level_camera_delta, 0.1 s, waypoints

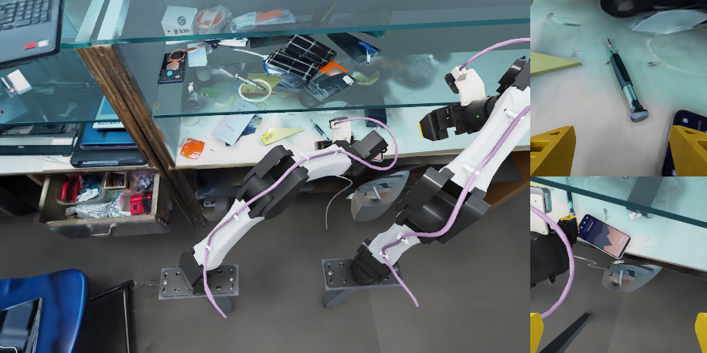R 396 559 452, -18 84 51, 95 1 32, 93. L 191 803 573, -18 54 82, 98 2 20, 58. Camera 1261, -2 87 49, 100 2 0

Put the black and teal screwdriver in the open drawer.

R500500500500500499500 L498504518507495501489
